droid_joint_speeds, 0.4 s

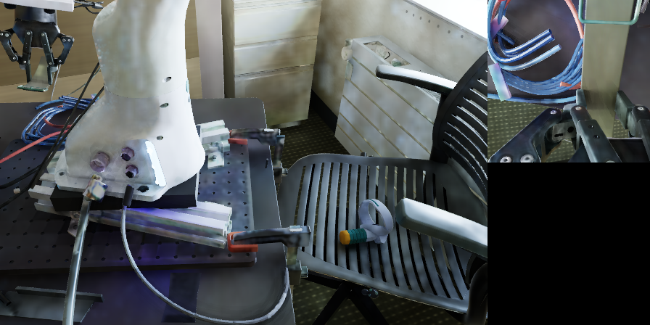R joints 67 28 54 -148 -16 154 28, 276 284 53, -30 13 -94, -22 95 21, 35. Camera -498 -116 460, 77 -3 -64, -3 -100 0

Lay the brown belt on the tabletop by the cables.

[0.40, -0.05, -0.23, -0.27, -0.22, 0.50, 0.23, 0.99]
